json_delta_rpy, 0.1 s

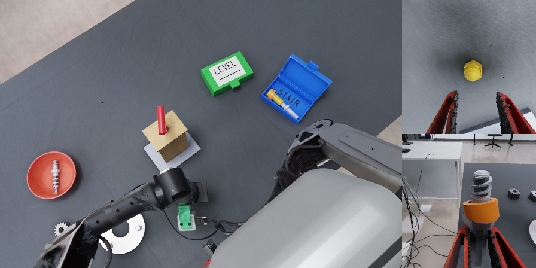R 125 150 176, 2 96 -26, 100 -2 1, 13. L 296 39 72, -5 -9 -99, 60 79 -11, 38. Camera 222 61 919, 21 -17 -96, -63 -77 0

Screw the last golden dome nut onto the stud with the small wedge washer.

{"right": {"grip": 0.00}, "left": {"position": {"x": 0.5, "y": -0.2, "z": -2.6}, "grip": 0.37}}
